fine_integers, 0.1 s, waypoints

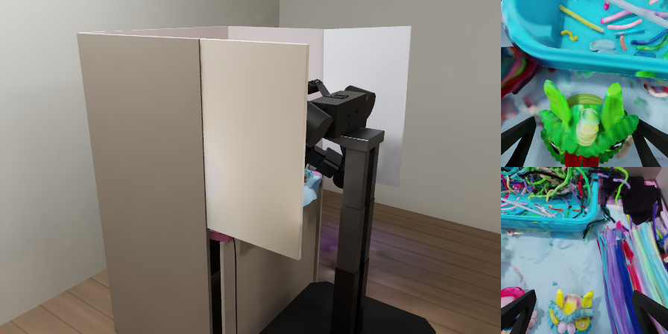R 440 -186 134, 74 0 -67, 0 -100 0, 98. L 558 93 28, 56 2 -83, 3 -100 0, 99. Camera -660 1460 798, 55 -76 -34, -81 -58 0
43962,-18629,13430,28677,-9,12715,9839,55802,9318,2806,-29939,-469,-9223,9902

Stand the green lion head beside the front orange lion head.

43946,-18602,13339,28688,-65,12716,10000,55917,9130,2256,-29923,-240,-9308,10000
